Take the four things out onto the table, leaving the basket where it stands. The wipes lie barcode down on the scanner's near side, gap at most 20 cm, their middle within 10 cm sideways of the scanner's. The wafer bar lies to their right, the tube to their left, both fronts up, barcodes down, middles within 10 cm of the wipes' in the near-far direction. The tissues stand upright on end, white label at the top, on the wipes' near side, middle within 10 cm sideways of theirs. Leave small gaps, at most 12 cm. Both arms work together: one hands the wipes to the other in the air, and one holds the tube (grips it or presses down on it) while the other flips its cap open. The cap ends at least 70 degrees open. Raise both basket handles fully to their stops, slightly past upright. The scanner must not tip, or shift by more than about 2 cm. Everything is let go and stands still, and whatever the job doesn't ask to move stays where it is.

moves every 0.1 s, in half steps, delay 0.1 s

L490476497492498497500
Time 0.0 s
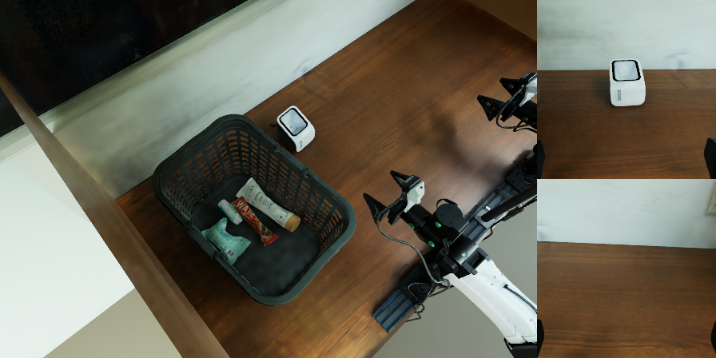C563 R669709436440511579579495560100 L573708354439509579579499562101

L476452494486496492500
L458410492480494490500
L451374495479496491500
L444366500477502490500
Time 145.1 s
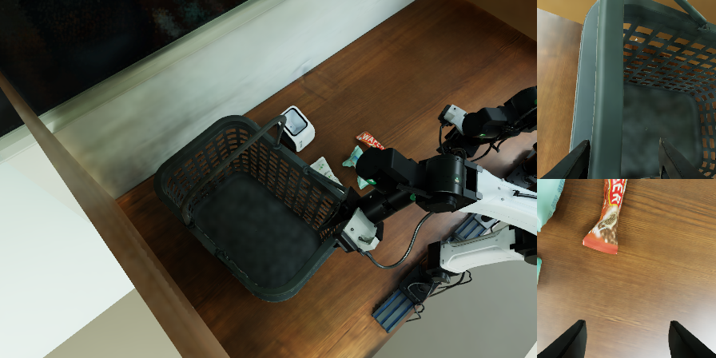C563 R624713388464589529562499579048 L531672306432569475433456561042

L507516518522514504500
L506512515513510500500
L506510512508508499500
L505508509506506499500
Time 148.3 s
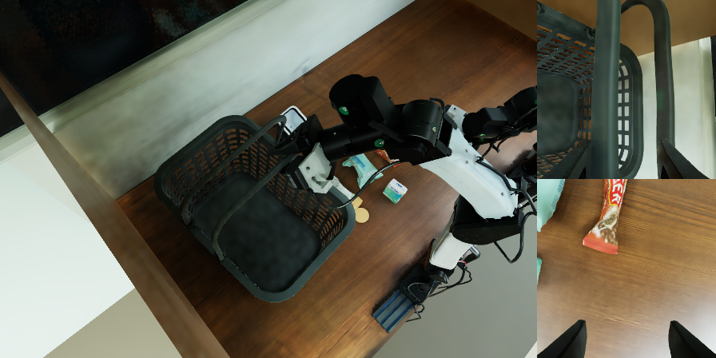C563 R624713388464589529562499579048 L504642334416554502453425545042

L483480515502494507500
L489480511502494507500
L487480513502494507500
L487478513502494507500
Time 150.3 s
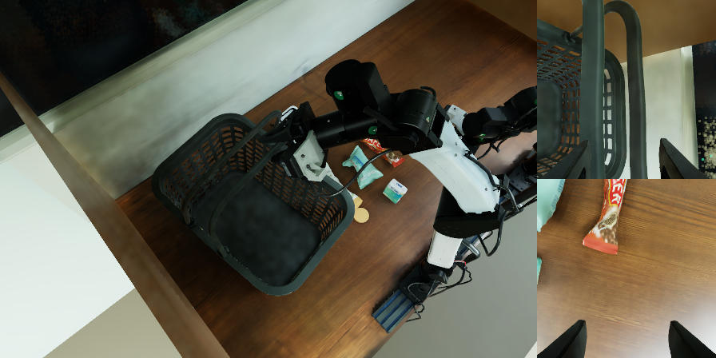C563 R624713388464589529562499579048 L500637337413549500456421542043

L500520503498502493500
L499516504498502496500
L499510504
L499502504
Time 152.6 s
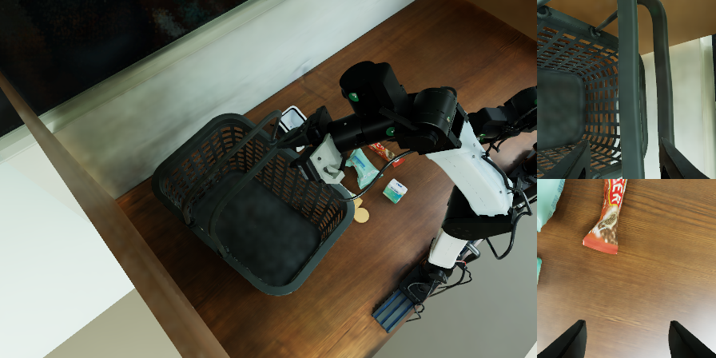C563 R624713388464589529562499579048 L509639335417556500451426546043

L545550449466490481500
L539562449464488477500
L536566450463488476500
L535562449463488479500
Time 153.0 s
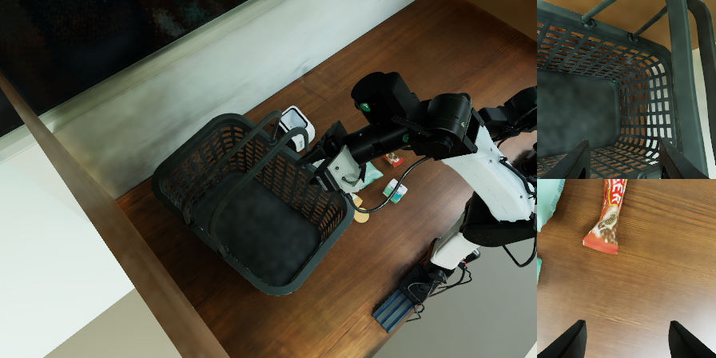C563 R624713388464589529562499579048 L518644329422562491444438554043

L537558445465488480500
L540556445465490480500
L540556445464490482500
L539556447462490481500
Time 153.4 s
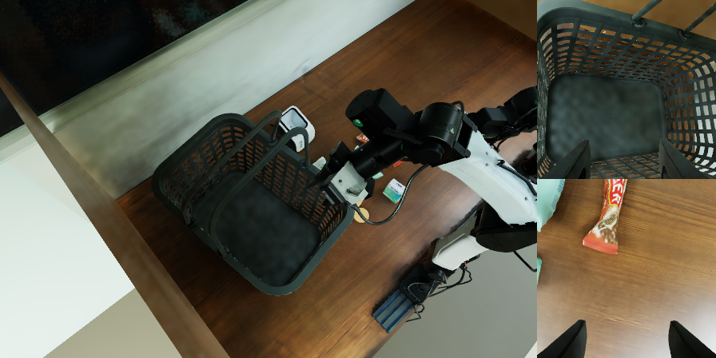C563 R624713388464589529562499579048 L525657322433570477434458562043

L536554447462490481500
L522534459471492488500
L519528462475492490500
L521526463476492492500
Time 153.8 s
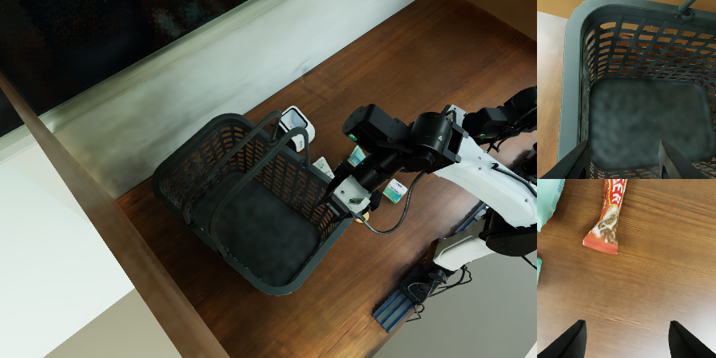C563 R624713388464589529562499579048 L530666316441573465429474566043

L523526464477492490500
L519522469479494491500
L515518471481494492500
L512514474482494494500
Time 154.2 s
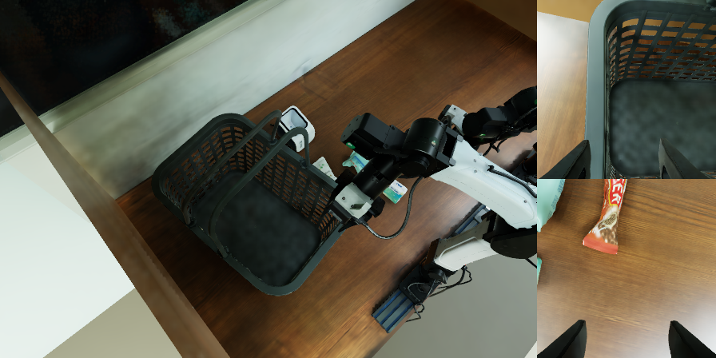C563 R624713388464589529562499579048 L533671313446573459427483566043

L511510476484494495500
L510510477484494498500
L512510479484496498500
L512510479485496496500
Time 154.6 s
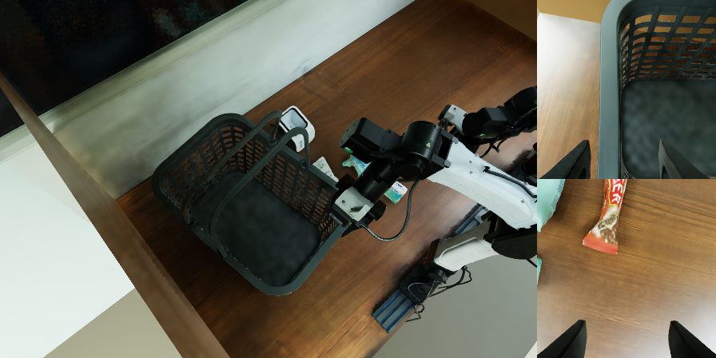C563 R624713388464589529562499579048 L535674311449573455426489566043

L508504481488496499500
L503500482490496500500
L502496484490496500500
L502496484489496501500
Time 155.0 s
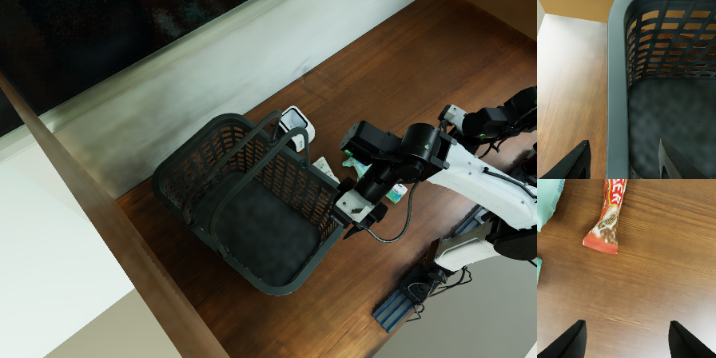C563 R624713388464589529562499579048 L536675311450573454426491567043

L502496484490496503500
L501496486492496501500
L501496488493496502500
L499498492494496501500
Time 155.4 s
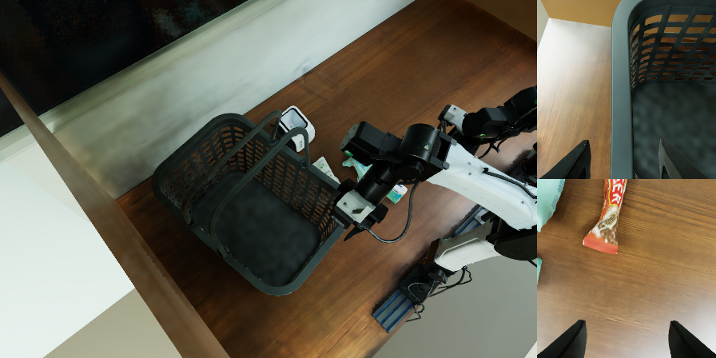C563 R624713388464589529562499579048 L536675310450572452425493566043

L499498494
hold
hold
hold
